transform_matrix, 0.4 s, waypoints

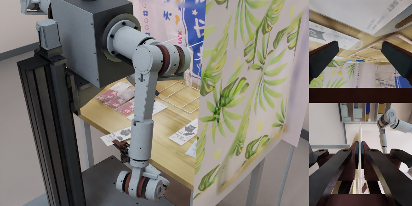R 52 -21 9, 1 100 0, 0 0 100, 3. L 427 125 16, 35 -66 -66, 84 54 -9, 78. Camera -716 -1126 1104, 56 62 -55, 74 -67 0
right matrix: -1.000 -0.001 0.007 0.052 0.007 -0.004 1.000 -0.021 -0.001 1.000 0.004 0.009; gripper: 0.003
left matrix: -0.414 0.838 0.355 0.427 0.522 0.538 -0.662 0.125 -0.746 -0.089 -0.660 0.016; gripper: 0.078

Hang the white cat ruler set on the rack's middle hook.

right matrix: -0.984 -0.177 0.037 0.085 0.029 0.049 0.998 -0.014 -0.178 0.983 -0.043 0.065; gripper: 0.000
left matrix: -0.424 0.836 0.349 0.427 0.526 0.541 -0.656 0.125 -0.737 -0.095 -0.669 0.016
